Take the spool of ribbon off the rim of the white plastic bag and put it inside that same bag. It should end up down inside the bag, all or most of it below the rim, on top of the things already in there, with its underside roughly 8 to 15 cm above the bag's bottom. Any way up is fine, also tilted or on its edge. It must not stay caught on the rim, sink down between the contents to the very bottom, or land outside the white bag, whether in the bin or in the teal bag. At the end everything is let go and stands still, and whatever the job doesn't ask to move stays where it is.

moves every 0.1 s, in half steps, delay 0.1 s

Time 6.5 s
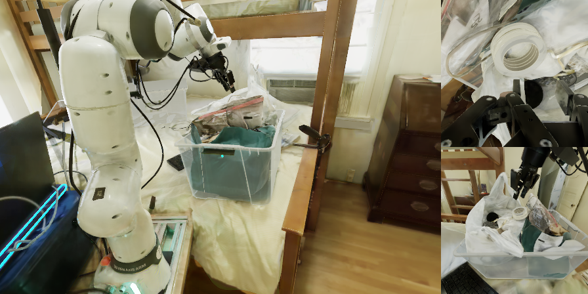C528 R507563504540590516453506588040e449498378

R498502499496492499500
R493504498494484500500
R487510498487472500500
R484514494484462501500
R481522493482456501500
R479528494480452502500
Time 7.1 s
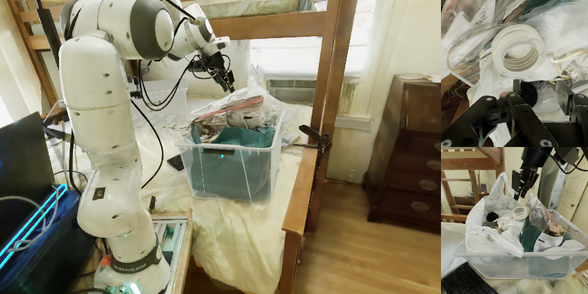C528 R505563504539591515443511582040e449498378

R479538492478450504500
R481544491478450504500
R483554491480452504500
R487562491483454505500
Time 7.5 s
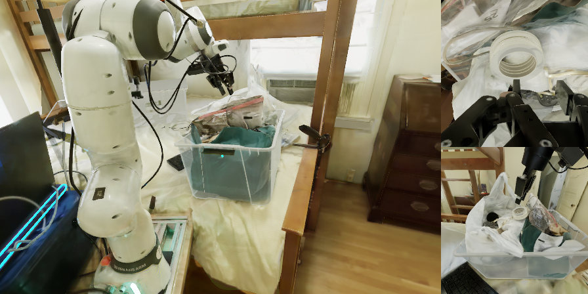C528 R503567503537592514426519565040e450498378

R494566493488466503500
R500564500495478504500
R506556505499486502500
R508540506502490501500
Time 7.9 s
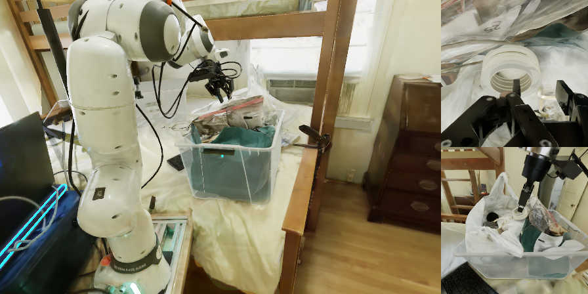C528 R502575502533594512418522553040e452499379

R509534510504492501500
R511528509504492499500
R513526509504494499500
R513526509504494499500
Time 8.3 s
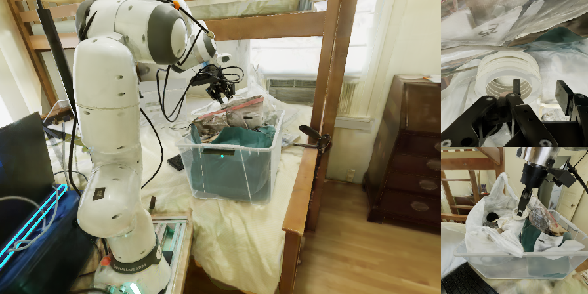C528 R502579502532594511417522551040e455499379

R512526511506496498500
R511524509506496498500
R509522510506496498500
R507520508506498498500
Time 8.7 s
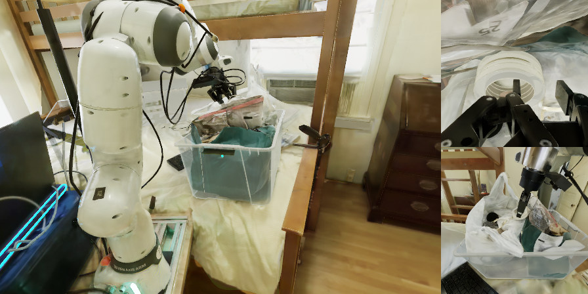C528 R504581503532594512416522550040e457500380

R506516507506498498460
R504512507505498496460
R504510505505498496463
R504508505505498496473
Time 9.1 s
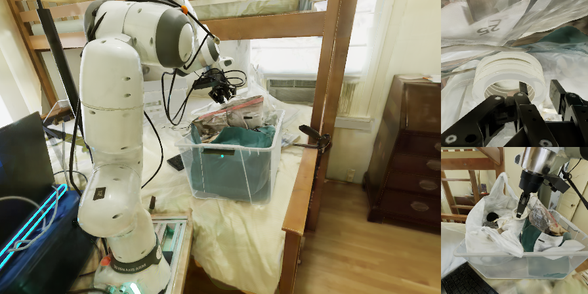C528 R504583503532594512416522550022e458501380

R504508505506498498483
R504508501504500499484
R504506499502500499484
R503506495501500498484
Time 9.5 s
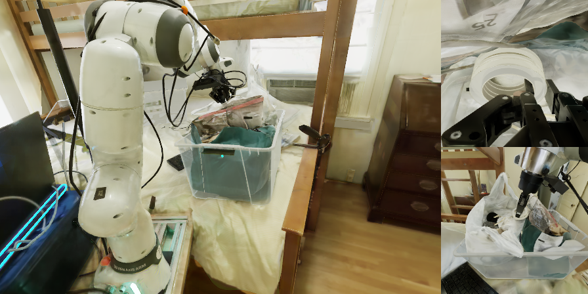C528 R504583504532594514416521550016e458501380

R501506496
R501506496
R501506496
R501506496
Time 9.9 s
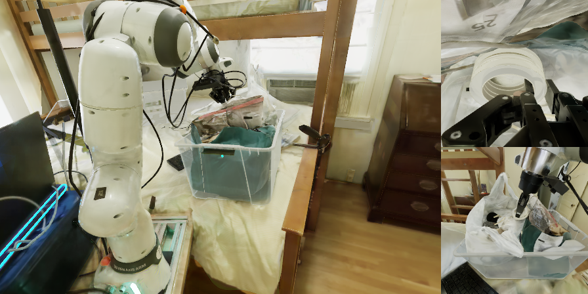C528 R504583504532594514416522550016e457500380

R501506496
R501506496
R501506496
R501506496
R501506496
R501506496
R501506496
R501506496
R500488508
R499470519
R508462548506502498490
R513456573510502497490
R513466571508502500490
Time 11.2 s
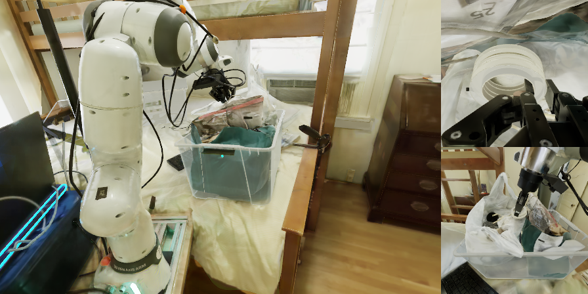C528 R505580507535592516416523550016e458501381

R523480579511504501490
R534492582513506500490
R545494591516508499490
R536496573513506500490
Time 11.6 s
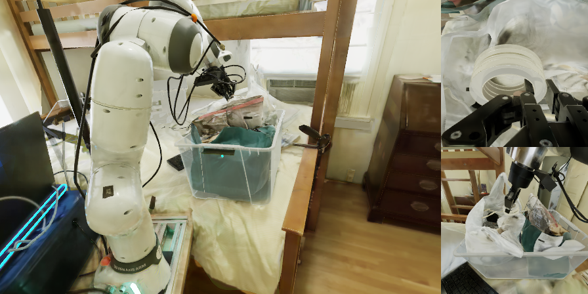C528 R508577517538590522418522553016e462504386

R544508572515504500490
R554518570518504499490
R565524571522506496490
R572532568520506498490
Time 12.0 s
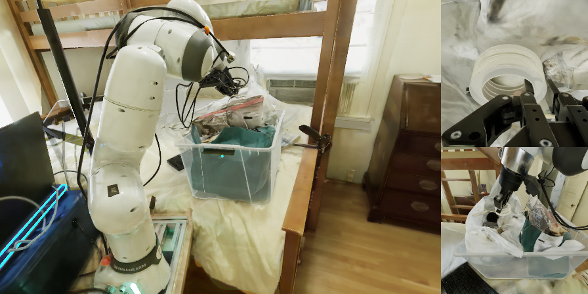C528 R514579526541587528419520556016e468509391

R575536563516504499490
R556524550511504501490
R552526543507504502490
R546524536
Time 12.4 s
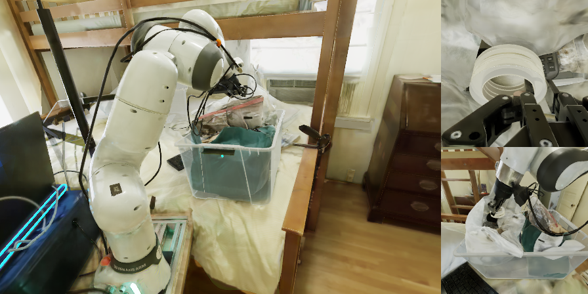C528 R523585532543584534420517558016e473514395

R543522533504502501490
R537524527
R529526521
R523524516
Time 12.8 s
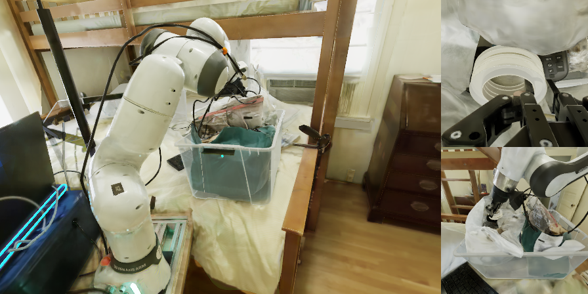C528 R527590535543583535420516558016e476518398

R519516513
R515510510
R515508510
R515510508
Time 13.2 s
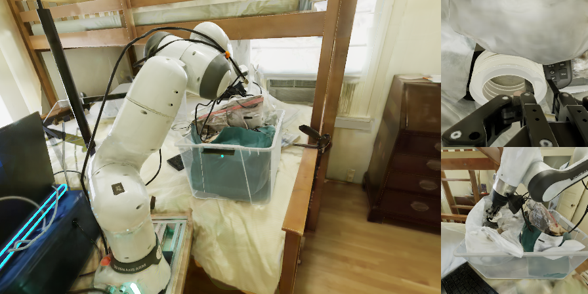C528 R528594536542584535420516558016e477520399

R515514508
R514514506
R512508507
R512504505
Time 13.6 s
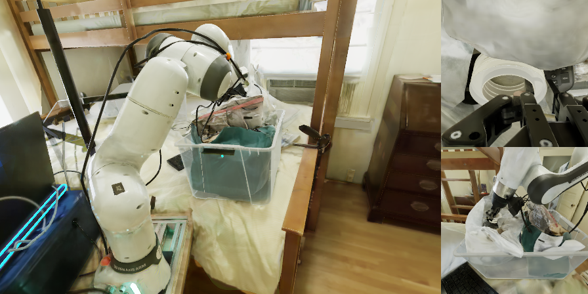C528 R529596536542583535420516558016e478521399

R510500505
R510500505
R510500505
R510500505
R510500505
R510500505
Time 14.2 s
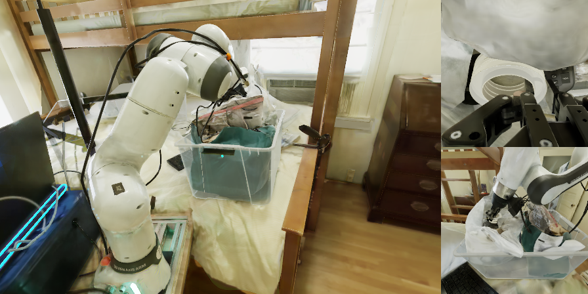C528 R529596536543583535421516559016e478521399

R507502504
R505502503
hold
hold
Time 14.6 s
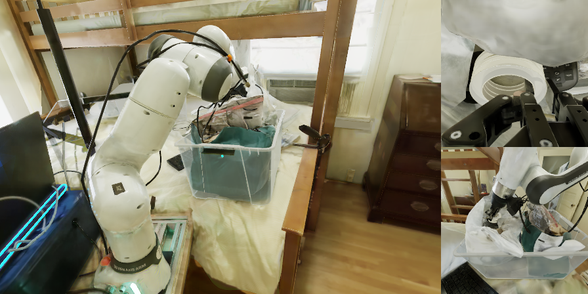C528 R530596537543583536421515559016e478522400

R497502497
R497502497
R497502497
R497502497498500501520
R497502497498500501520
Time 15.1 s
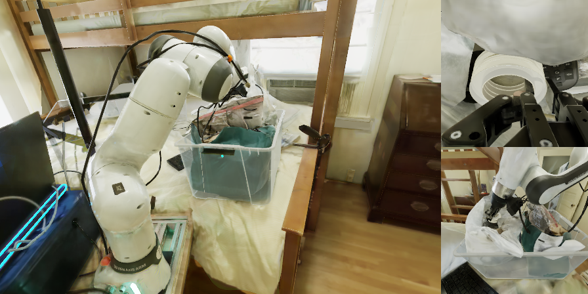C528 R530596537543583536421515559016e479522400

R497502497498500501520
R499500496499500498511
R501496496
R501494498
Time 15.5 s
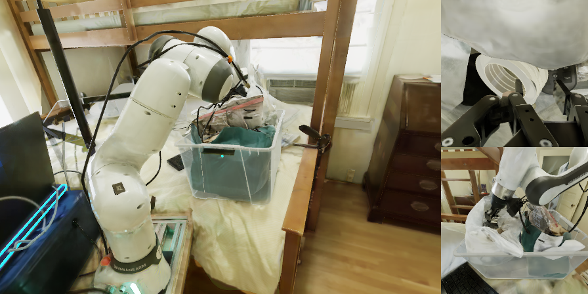C528 R530597537542583535421515559036e479522400

R501494496
R501494496
R501494496
R501494496
R501494496
R501496496
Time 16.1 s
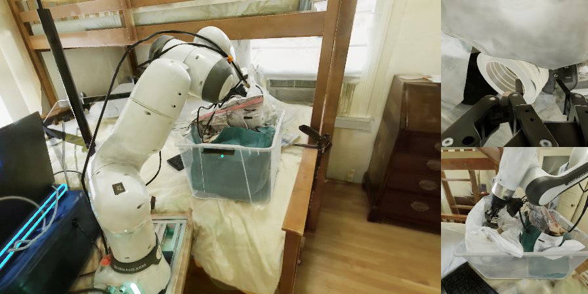C528 R530596537543583536421515559036e479522400

R498486494
R496478493
R491472490
R488470489
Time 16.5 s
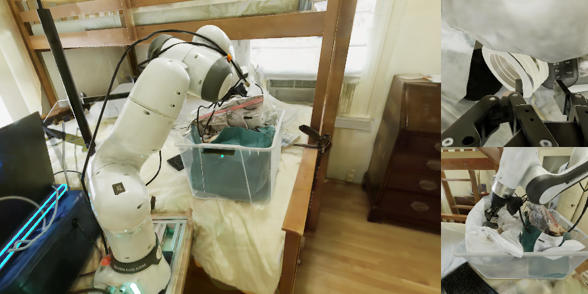C528 R530594537544582536421516559036e478521400

R483470484
R478470481497500505500
R465460473496500507500
R454448464496500507500
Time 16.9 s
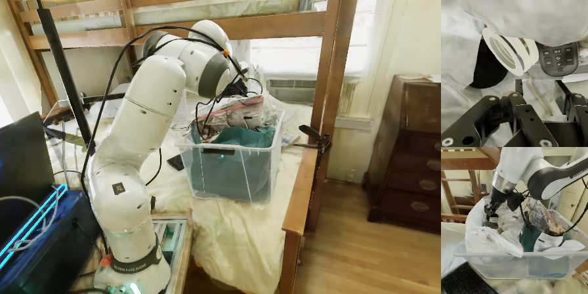C528 R530589537546581536422517560036e476519398

R438430452496498507500
R426414440495498506500
R418412434495496506500
R416414433495496504500
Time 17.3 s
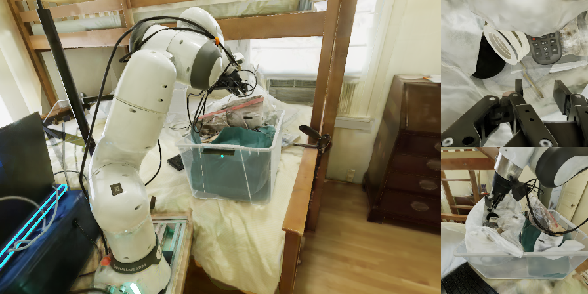C528 R523577533545582536422515561036e471512394

R426432438495496504500
R436450446494496502500
R457478460492496502500
R475496472493496504500
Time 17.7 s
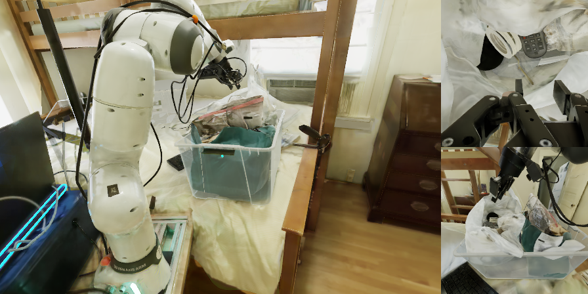C528 R513565527545581536423516562036e462505387

R487508483495494506500
R493512490496494507500
R494510493498494507500
R491506496498494507500
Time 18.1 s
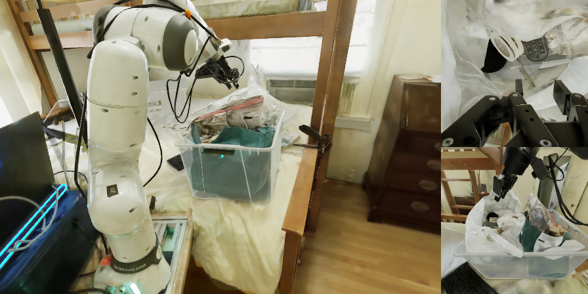C528 R511565524546582534423517562036e459503385

R489502499499494504500
R492500502
R494500502
hold
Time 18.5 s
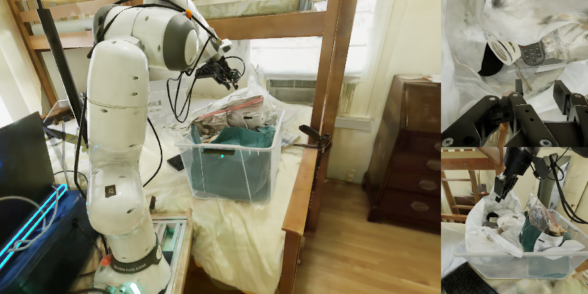C528 R510565524543583535421516560036e460503385

hold
hold
hold
hold
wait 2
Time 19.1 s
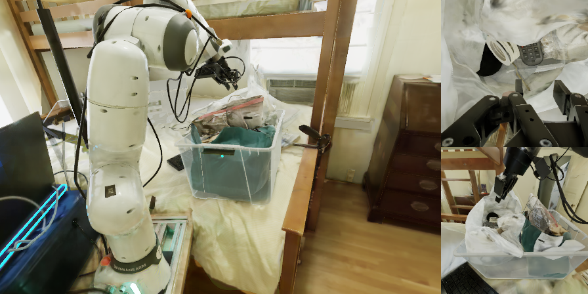C528 R510565524543583535421516559036e460503385

hold
hold
hold
hold
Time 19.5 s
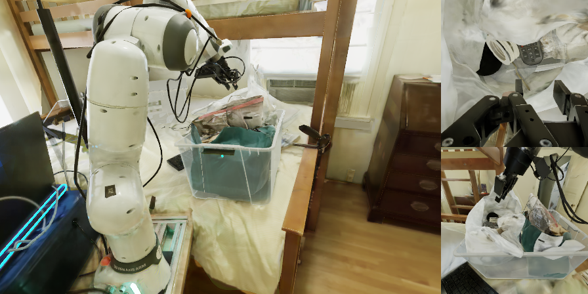C528 R510565524543583535421516559036e459503385

hold
hold
hold
hold
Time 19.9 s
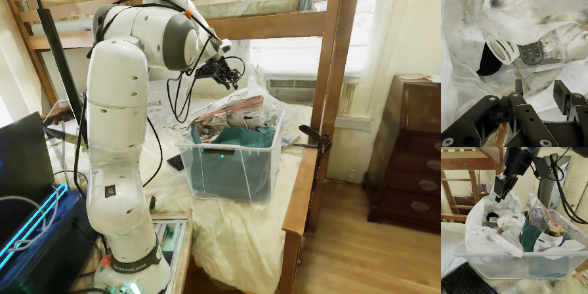C528 R510565524543583535421516559036e459503385

hold
hold
hold
hold
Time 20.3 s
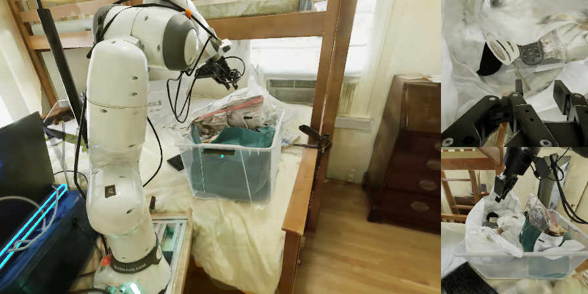C528 R510565524543583535421516559036e459503385

done
